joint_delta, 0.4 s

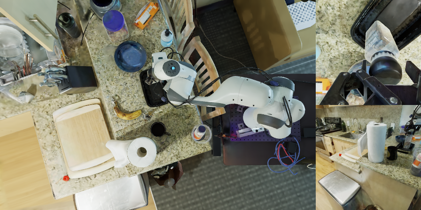R joints 9 10 -27 -105 0 131 16, 645 -209 149, 24 -17 -96, 57 82 0, 71. Camera 620 136 1557, 0 -12 -99, -100 -1 1

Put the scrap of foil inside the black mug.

R507480500572485409510501
